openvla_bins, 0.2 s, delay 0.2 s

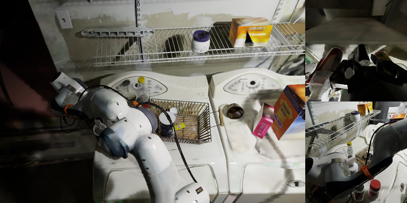R -304 87 1310, 41 59 70, -5 -75 66, 64. Camera 1102, 1 -66 -76

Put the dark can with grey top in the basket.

128 128 128 128 128 128 185
